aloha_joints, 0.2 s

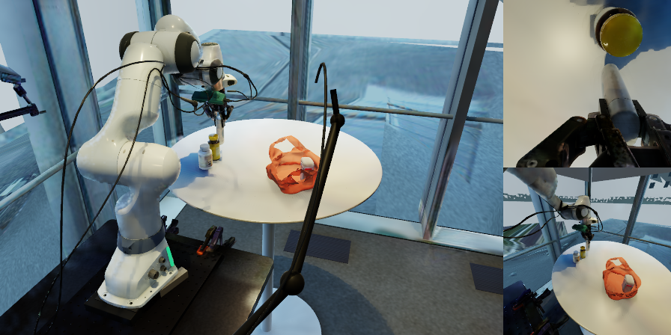R joints 8 36 0 -89 -2 132 11, 731 97 134, 15 -1 -99, 0 100 -1, 28. Camera -706 -585 782, 82 31 -48, 35 -94 -1
[0.145, 0.633, -0.004, -1.562, -0.042, 2.307, 0.188, 0.32]

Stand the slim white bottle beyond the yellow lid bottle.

[0.144, 0.657, -0.004, -1.573, -0.040, 2.347, 0.192, 0.01]
